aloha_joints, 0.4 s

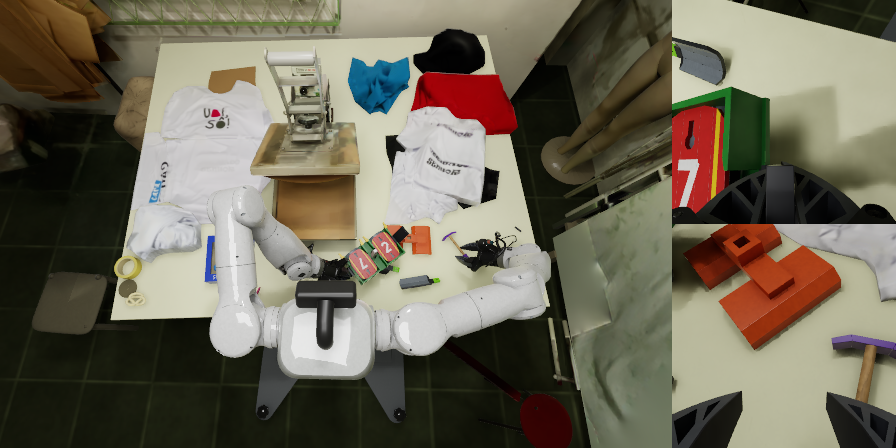R joints -3 -17 -70 -51 90 -34 66, 292 -495 80, 28 64 -72, 79 -57 -20, 47. L joints -16 -83 68 -123 -27 4 23, 194 -56 101, -5 -66 -75, -49 67 -56, 10. Camera -15 -31 1343, 32 2 -95, 2 -100 -1
[-0.272, -1.455, 1.188, -2.155, -0.464, 0.068, 0.406, 0.11, -0.053, -0.302, -1.226, -0.891, 1.573, -0.588, 1.157, 0.52]

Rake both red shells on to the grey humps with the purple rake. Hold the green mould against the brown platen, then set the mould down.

[-0.297, -1.441, 1.240, -2.171, -0.379, 0.026, 0.426, 0.00, -0.009, -0.322, -1.225, -0.925, 1.525, -0.628, 1.162, 0.53]
